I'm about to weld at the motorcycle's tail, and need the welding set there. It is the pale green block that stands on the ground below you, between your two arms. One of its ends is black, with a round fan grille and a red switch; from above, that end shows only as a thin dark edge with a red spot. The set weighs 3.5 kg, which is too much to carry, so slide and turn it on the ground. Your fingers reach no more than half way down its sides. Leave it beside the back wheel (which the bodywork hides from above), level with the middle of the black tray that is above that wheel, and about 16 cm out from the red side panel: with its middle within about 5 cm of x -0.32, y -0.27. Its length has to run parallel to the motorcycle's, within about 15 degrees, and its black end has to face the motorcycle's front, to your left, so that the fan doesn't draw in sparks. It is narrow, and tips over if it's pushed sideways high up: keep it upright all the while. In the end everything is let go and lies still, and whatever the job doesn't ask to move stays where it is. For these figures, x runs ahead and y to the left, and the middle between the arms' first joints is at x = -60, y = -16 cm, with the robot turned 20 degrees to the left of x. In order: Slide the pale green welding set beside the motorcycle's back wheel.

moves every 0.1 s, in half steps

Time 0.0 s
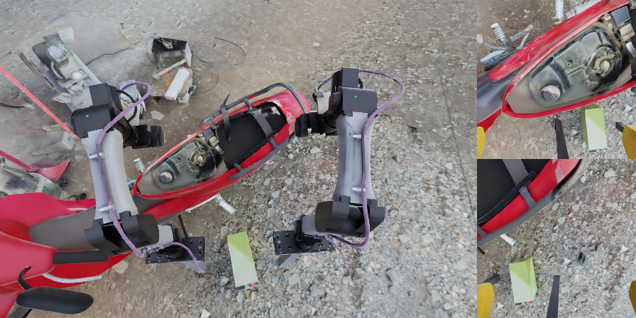C559 R559646367495590543600502506093 L424644358497590544600500508093

R477512486499486497500 L515504492499512504500
R455524471497470495500 L530510484498524508500
R436532457497462495500 L539514477498532508500
R430526450501458496500 L540508473501536511500
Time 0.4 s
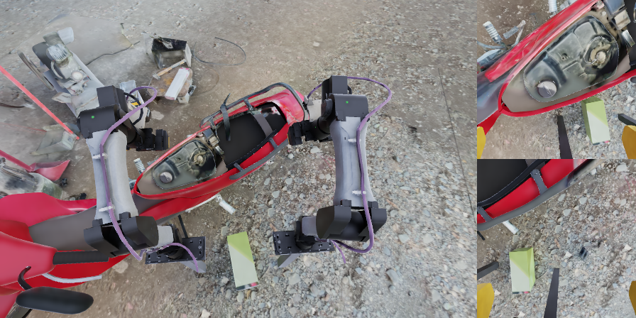C559 R552651363491592538598502518093 L427647357499591541600501500093

R434518456504464499500 L536500474503534509500
R436522459504464501500 L537498476505534510500
R434528458501464503500 L539502477503534509500
R436528459501464503500 L536506478501534509500
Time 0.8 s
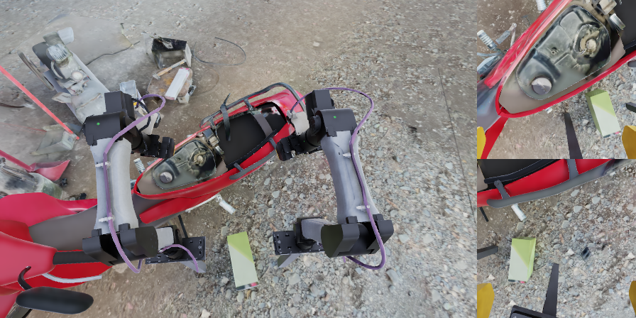C559 R542657355485593534593502536093 L433648353502591541599505484093

R434530456501464504500 L536504478502534507500
R434530456501464504500 L537506476502534507500
R438532457501466504500 L537506476502532507500
R439534455500466506500 L539506475502534507500
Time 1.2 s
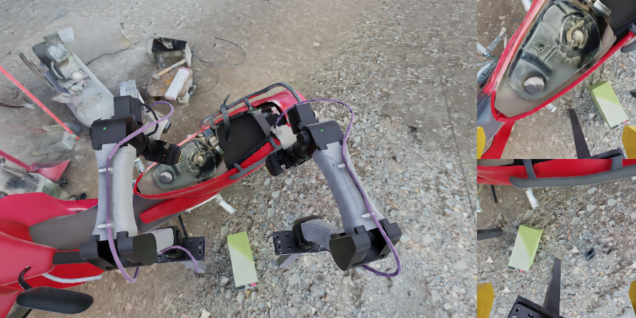C559 R532664348480594528585503552093 L438649350505592540595508470093

R439538453500466506500 L539504475503534505500
R443536455498468506500 L538506474503532505500
R444538453498466506500 L538508472503534505500
R446540453498468506500 L541508471503534505500
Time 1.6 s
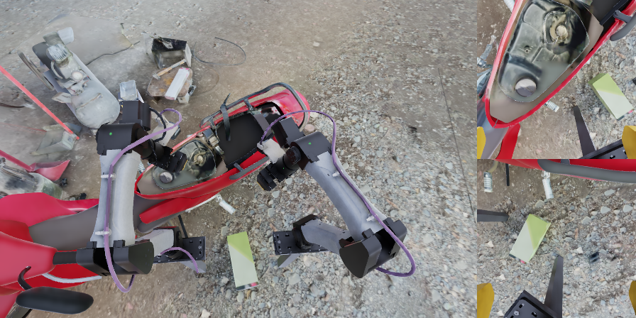C559 R524671340475595521573504568093 L443651347509592539589510456093

R450542453498470506500 L539506475503534505500
R453544451498470506500 L539506475501534504500
R454546452498470508500 L538508474501534504500
R456546453496472507500 L536510472501532503500
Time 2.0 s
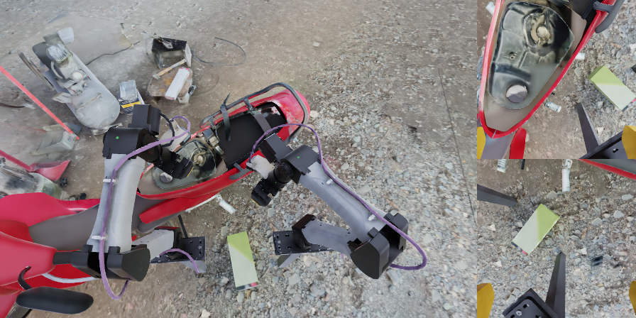C559 R518681331473595514560505580093 L449653344513592537581512443093

R459548451496472505500 L539510470501532503500
R459550449496470505500 L541510471501534503500
R463548451498470506500 L540508473501532503500
R467552452498470506500 L538512472501532503500
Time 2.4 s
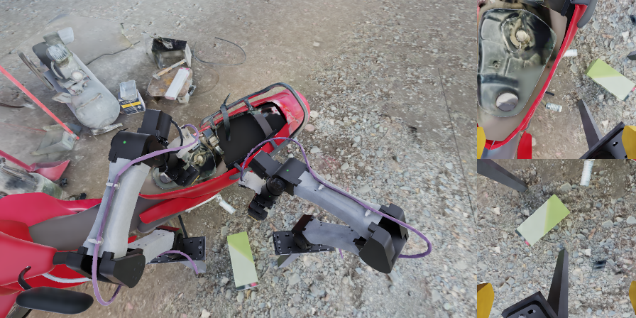C559 R513690323473596506545507589093 L455655341516593533571512431093

R467554452498470506500 L538512472501532503500
R469552452498472506500 L536512474502532501500
R471554451496470505500 L535512475504532501500
R474558450496470505500 L537514476504532501500
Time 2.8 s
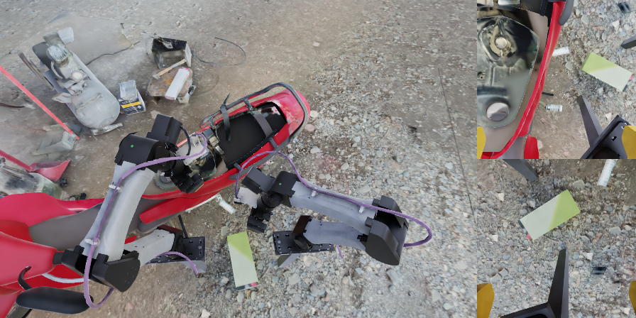C559 R510700315473596501530508595093 L460658337520594529560512421093

R478558451497470503500 L539514477504532501500
R480562450497468503500 L536514478504532501500
R482564450497468503500 L536516480504532501500
R484562453497468503500 L533516481504532499500
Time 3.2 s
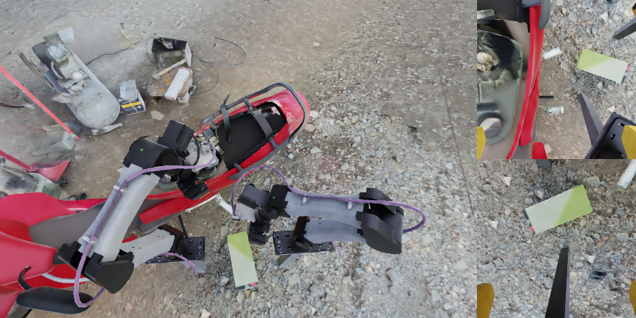C559 R509712306476597495514509599093 L466661333522594525547512413093

R484562451497466503500 L534520479504532501500
R482562450497464503500 L536522480504534501500
R484562451497466503500 L536520480504532501500
R486564451496466505500 L536524480502532501500
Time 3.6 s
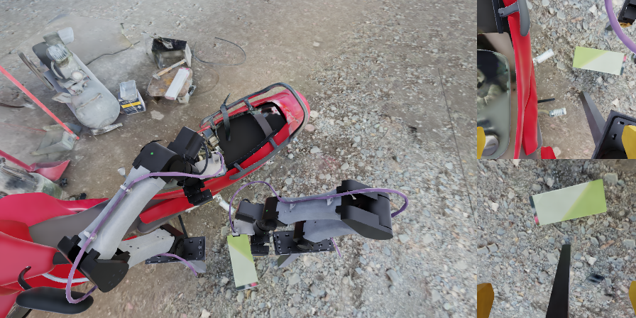C559 R510723299481598490498510599093 L471665330524595521533512406093

R484564451496464505500 L536530478502532501500
R484562453496466505500 L536532480502532501500
R482562450498464508500 L536540478501532503500
R481564448498464508500 L538544480501534503500
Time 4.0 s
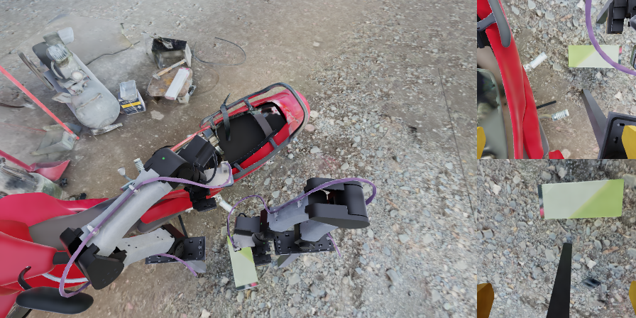C559 R511734291486598486481511597093 L476671326525596516518511402093

R482562450498464508500 L538546480499532502500
R482564450496464507500 L535556484499532504500
R482564450497464510500 L536566484499534504500
R485558453495466509500 L534564486499532504500
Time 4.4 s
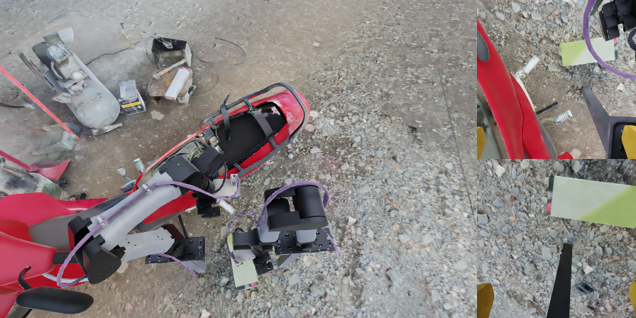C559 R512746284491598484464512592093 L480681323523597510503510400093

R487556454495466509500 L531570487501532504500
R487558454495466509500 L531574489501534504500
R490556453496464507500 L526576490501534504500
R484554453496464507500 L521580494500534506500
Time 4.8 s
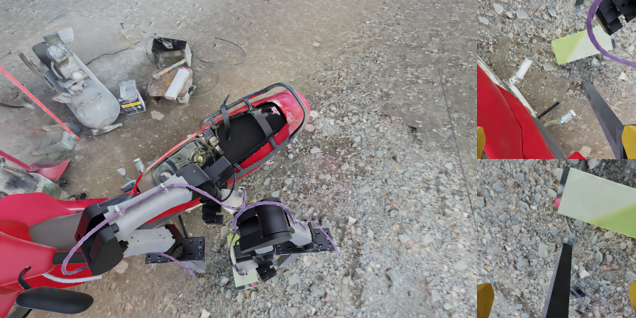C559 R514756279495598483449512585093 L483693320520598505488507401093

R479550453495466509500 L518580495501534504500
R485554455496466507500 L516586495501534504500
R494538467494474505500 L514560496501526503500
R499538470495474503500 L513560500501526503500
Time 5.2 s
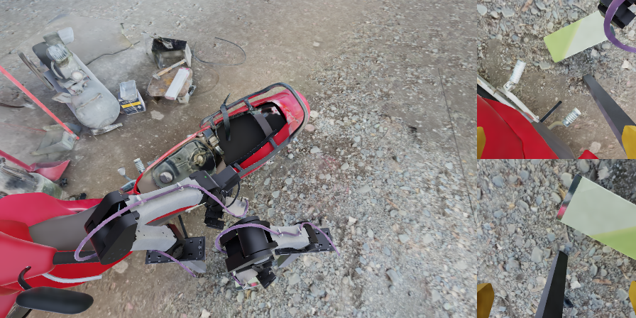C559 R513764274495598482437511577093 L484705319516599501475505403093

R503540470495472503500 L510566501501528503500
R510552463496466501500 L503588497498532508500
R512538470496472499500 L502566494498526506500
R511538472496472499500 L504564499499528502500
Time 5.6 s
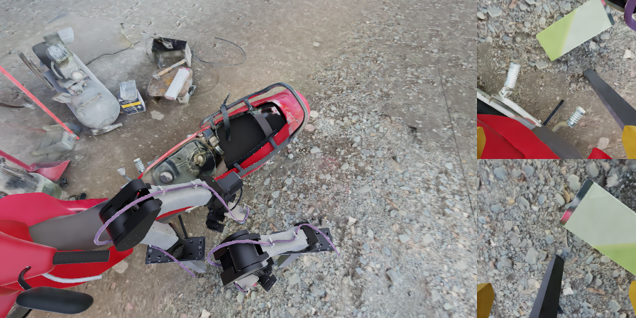C559 R513771270496598482427510568093 L484717319512599498465502406093

R510540470498470499500 L508566502500528500500
R520552469499466497500 L501586496496532505500
R520538477499472496500 L497566495496524505500
R517536480499474497500 L501564498497524503500
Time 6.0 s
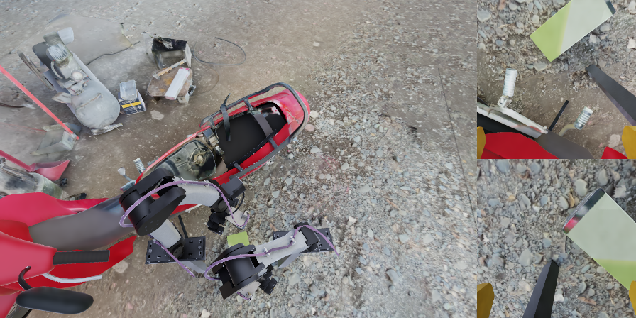C559 R514777266498598481419509558093 L484728319509599495455500411093

R517538478499472497500 L504568501497524501500
R522548476499466496500 L499586497496528505500
R523536482499472496500 L494566494496522505500
R521536486499472496500 L496564499497522503500
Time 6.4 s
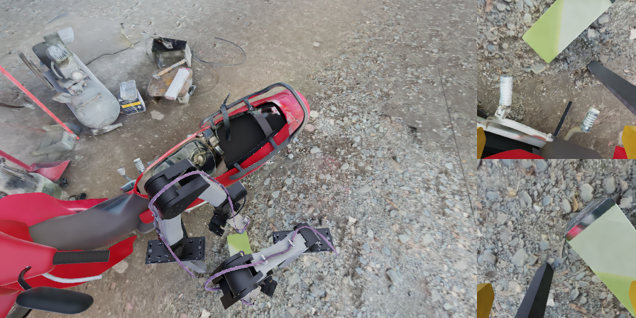C559 R515783263499598482412508547093 L484739319505600492446497416093

R522538484499470496500 L499568502497524501500
R525548481499466496500 L494588500494526506500
R525536487499472496500 L497564501494520505500
R526534491499472496500 L507560511497520501500
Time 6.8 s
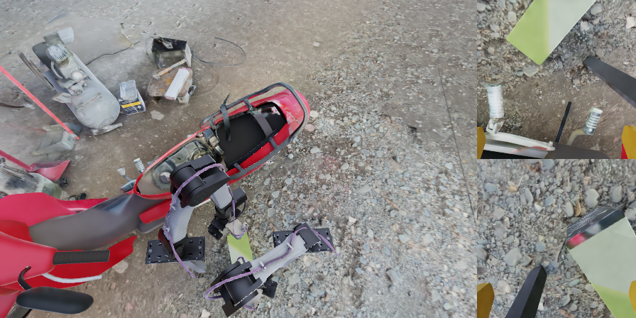C559 R516788261501598482407507536093 L482751318500599488439491422093

R524536491499470496500 L513564519499520497500
R523544486499464496500 L506584514496522501500
R524534491499470496500 L496564505495518503500
R525532495499470496500 L498562506493518502500
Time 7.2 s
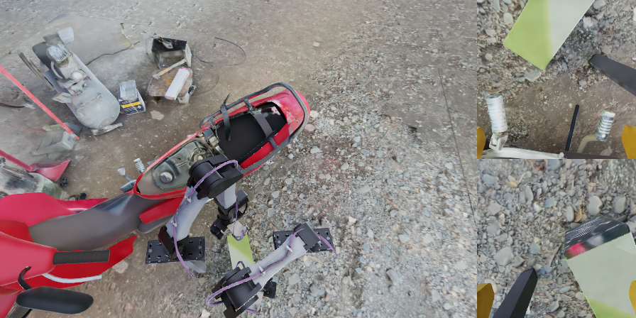C559 R516793259501598482403506523093 L483762319499599487433489427093

R525534495499470496500 L501566511493520502500
R525542493499464496500 L499586510492520504500
R527532496500472494500 L490564499492518506500
R528532498500470494500 L487564496490518505500
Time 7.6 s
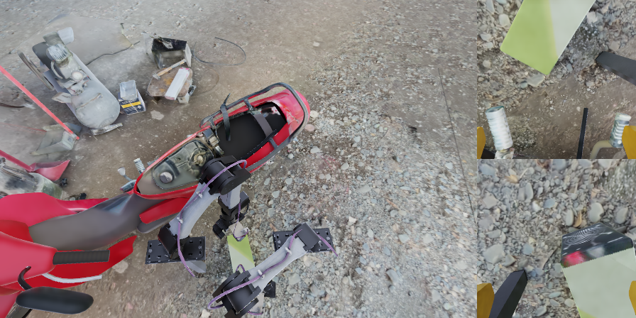C559 R516798258502598481401504511093 L484774322497599485427488432093

R528534498500466494500 L489568503490518505500
R530540499502464494500 L488580505487518507500
R533540502502458494500 L482586498485520508500
R536542505502456492500 L479584493484522510500
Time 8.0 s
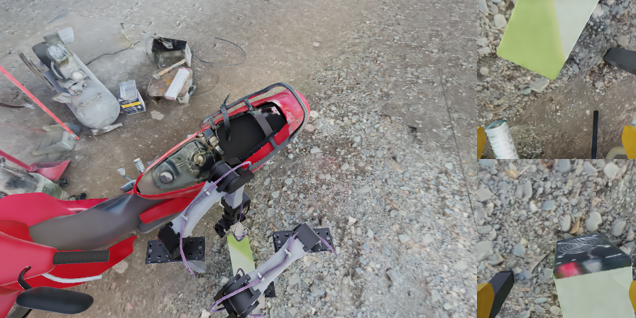C559 R516803256501598481400501495093 L485786325496599484423486438093

R535536509502460492500 L478572491484520510500
R537538510502458492500 L473572487482520511500
R540536513503454490500 L467572485479520512500
R540532513503460490500 L464558480479516514500
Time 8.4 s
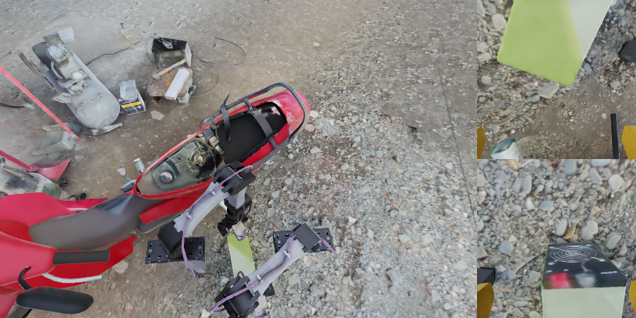C559 R516808255501598480403497478093 L487799329495598483418486444093

R544528514506462489500 L458552472478516516500
R544526514506464489500 L458544468476516516500
R542526513506464489500 L459544470478514516500
R543522518506470487500 L456534467478512516500
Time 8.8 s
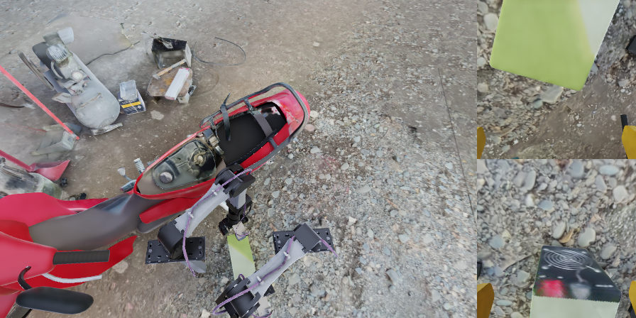C559 R516811254502598480407494463093 L487807330493598481415484450093

R542520520506474487500 L455526465478510516500
R542518520506476487500 L457522463478508516500
R542518520506476487500 L458520466478508516500
R542516520506478487500 L459518464479508514500
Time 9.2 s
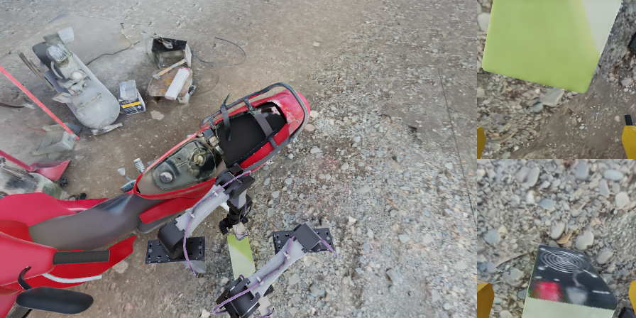C559 R516813255502598480411493455093 L487811331492597479414483453093

R543516518506480487500 L457516463479508514500
R543516518506480487500 L458516461479506514500
R543516518507480485500 L458516461478506516500
R542514520507484485500 L458510459481506515500
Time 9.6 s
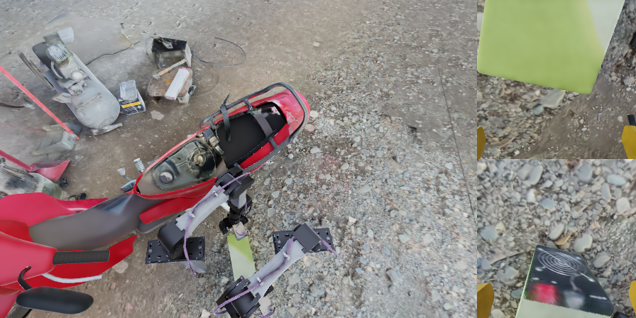C559 R516814254502598480415492449093 L486814332491597478413482455093

R540512519507488485500 L458504459481504515500
R541510522507492485500 L457500457481504515500
R541510522507494483500 L458500459481502515500
R542510520507494483500 L458500459483502514500
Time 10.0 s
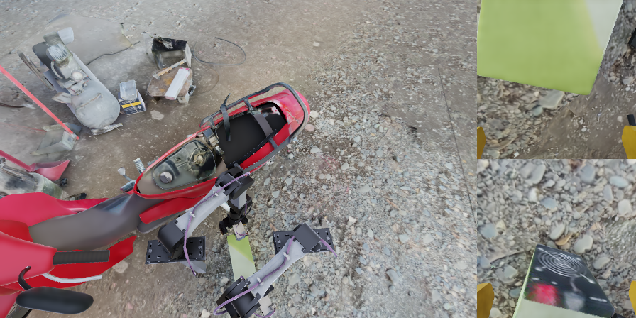C559 R517815255504598481416493446093 L486814331490597477413480455093

R538508518507496485500 L460500460483502514500
R529504514504498489500 L462500463484502512500
R517500507502498494500 L470498468486502510500
R508500502 L481496479491500508500
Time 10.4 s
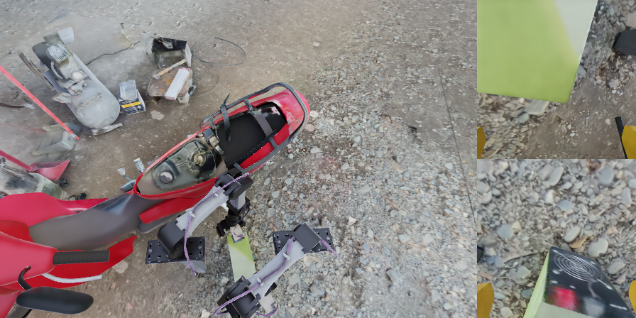C559 R521815257509598483417499445093 L482814327485595472413474457093

L493496489494500505500
L501496498
hold
L506500502
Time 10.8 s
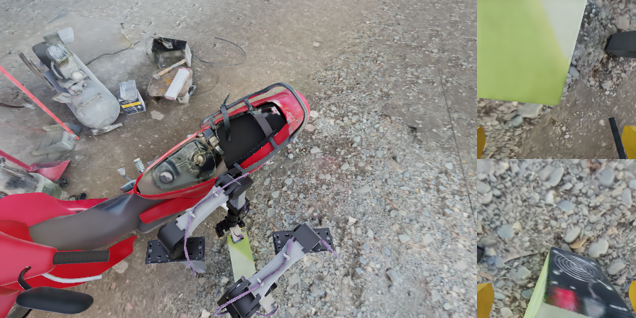C559 R522815257510598483417499445093 L481814326484594470414471458093

L504500501
L504500501
L504500501
hold
L504500501
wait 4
L505524512506500502500
L506548521509502505500
L502570520508502507500
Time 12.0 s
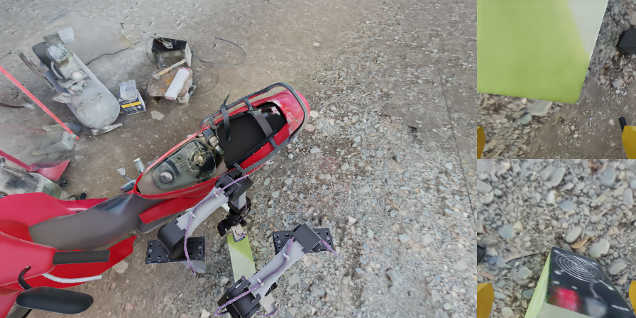C559 R522815257510598484417499445093 L484818330486595473413475457093

L488576505505502510500
L478568491501502511500
L477562486497502510500
L485552487496500507500
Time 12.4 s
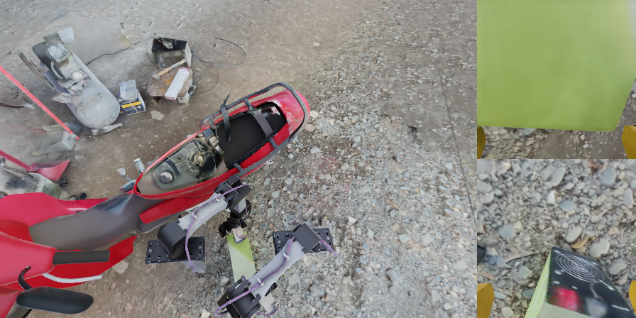C559 R522815257510598484417499445093 L483830330485595474413474457093

L493546489496500505500
L498526480495498503500
L501510471495498503500
L506500468493498502500
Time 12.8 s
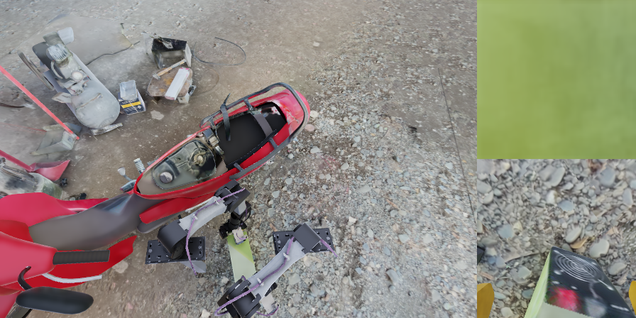C559 R522815257510598483417499445093 L484835330485595473413474458093

L514498471492498499500
L518498476493498496500
L526496483492496493500
L538494485493498487500
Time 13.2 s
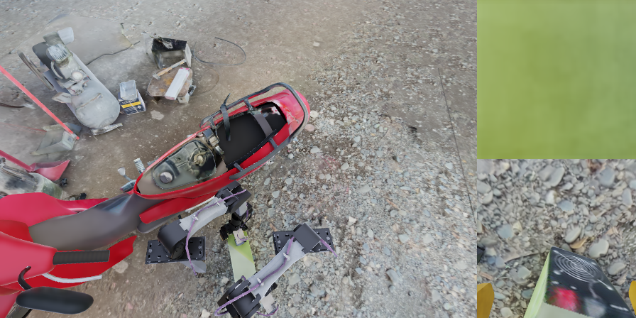C559 R522815257509598483417499445093 L484835328485595472413474459093

L551492485490498484500
L564488485490498478500
L574486486489498475500
L581482484485504474500
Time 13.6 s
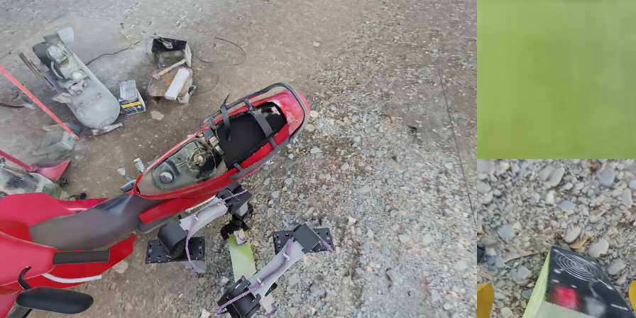C559 R522815257509598483417499445093 L486835328486595471412475460094

L590480482483510474500
L594480482483514474500
L592480481484516476500
L584482480485518481500
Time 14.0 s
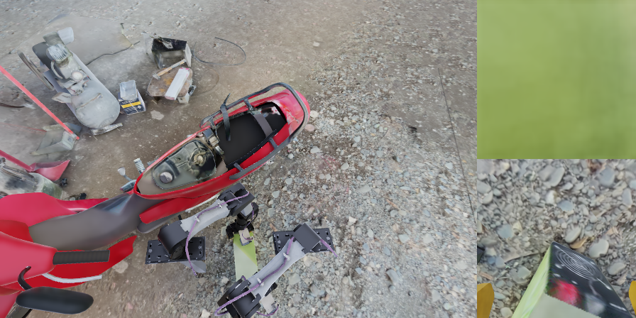C559 R522815257509598483417499445093 L495833327489594469408479467094

L576484478485520483500
L572488477486518483500
L571488476487516481500
L569488469489514482500
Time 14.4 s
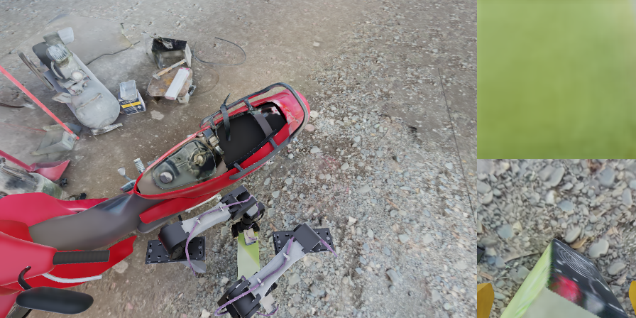C559 R522815257509598483417499445093 L502832327489594468405481476094

L568490463489514482500
L568490457489514482500
L568490452486514483500
L564492449486514483500
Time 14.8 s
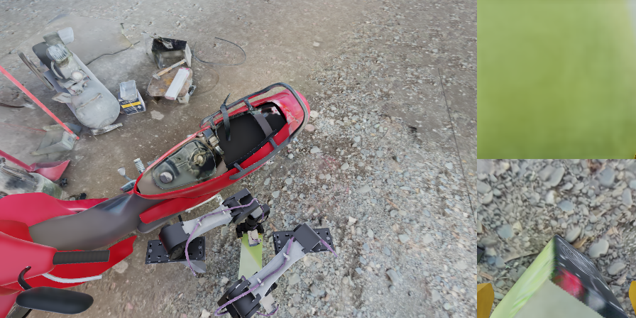C559 R522815257509598483417499445093 L508831326490595469403484482094

L561492448486512483500
L557494445486510483500
L559494441488510484500
L555494438488508486500
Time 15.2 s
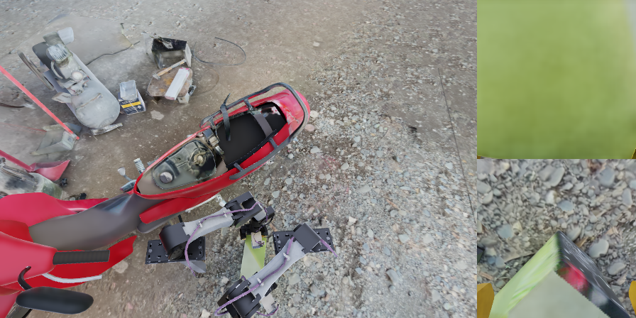C559 R522815257509598483417499445093 L513831323491595471402487488094

L553496439488508486500
L546496441486506485500
L537496449487504488500
L532496451487502489500
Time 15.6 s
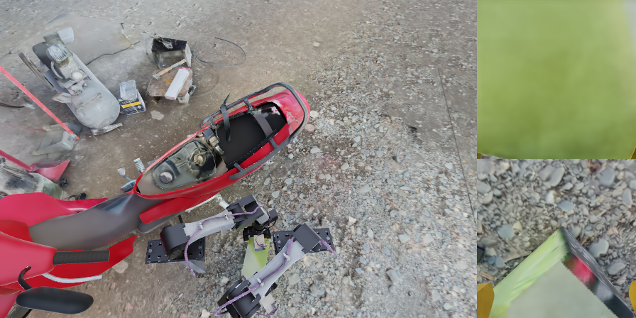C559 R522815257509598483417499445093 L517831321492595471401489491094

L533496450487504489500
L538496447487504488500
L539496443487506488500
L538496445487506488500
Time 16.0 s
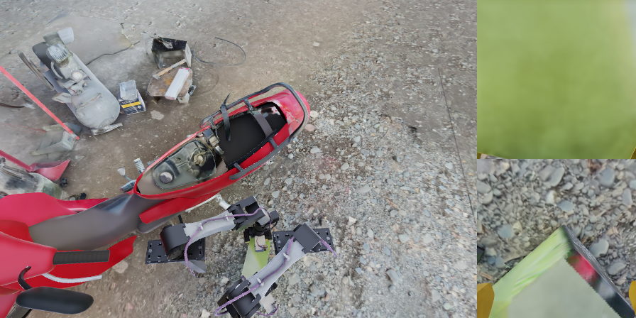C559 R522815257509598483417499445093 L518831319493596471401490492094

L533494450487504489500
L529494455487502489500
L526496458487502489500
L525496460486502491500
L525496460486502491500
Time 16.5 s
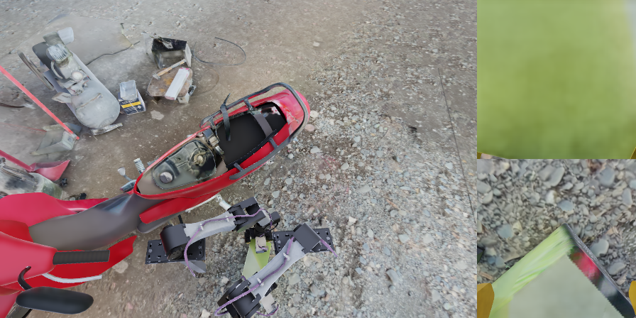C559 R522815257509598483417499445093 L519831318493596471401491493094

L525496460487502489500
L523496459487502489500
L523496461487502489500
L520496464488502492500
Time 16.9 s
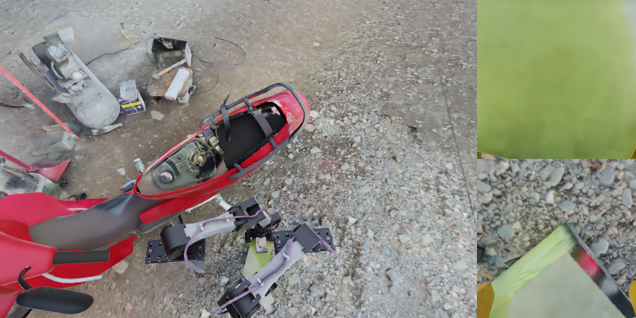C559 R522815257509598483417499445093 L520831317493595471401491494094

L519496466488500492500
L519496466488500492500
R502516480498504499482 L509494484493500496500
R504532459498506499482 L500494500500500500500
